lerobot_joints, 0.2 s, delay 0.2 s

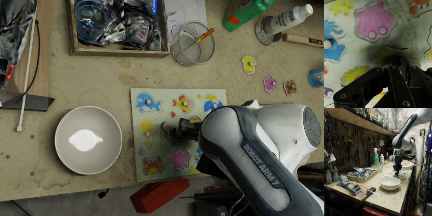R joints -23 14 -4 -129 17 142 -23, 484 -223 27, 4 15 -99, 30 94 16, 11. Camera 444 203 715, 13 -48 -87, -6 -88 48
{"j1.pos": -23.4, "j2.pos": 13.7, "j3.pos": -4.0, "j4.pos": -128.9, "j5.pos": 16.6, "j6.pos": 141.5, "j7.pos": -23.3, "grip.pos": 13}

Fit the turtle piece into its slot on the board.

{"j1.pos": -24.1, "j2.pos": 14.0, "j3.pos": -4.2, "j4.pos": -128.4, "j5.pos": 16.4, "j6.pos": 140.9, "j7.pos": -23.9, "grip.pos": 4}
